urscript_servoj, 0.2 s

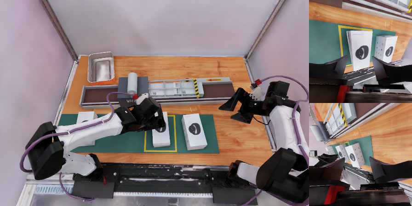R joints -20 72 55 -49 -40 8, 264 -281 156, 50 50 -71, -16 -75 -64, 85. L joints -52 79 50 -27 -12 -59, 213 43 103, 50 -31 -81, 8 -91 40, 85. Camera -111 20 855, 50 4 -86, 5 -100 -2
servoj([-0.3545, 1.2596, 0.9528, -0.8563, -0.6967, 0.1417]) # right
rq_move(2) # right
servoj([-0.9069, 1.3723, 0.8726, -0.4637, -0.2040, -1.0261]) # left
rq_move(3) # left

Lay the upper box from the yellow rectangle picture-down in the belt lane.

rq_move(0) # right
servoj([-0.9373, 1.4151, 0.8858, -0.4692, -0.2663, -1.0517]) # left
rq_move(1) # left
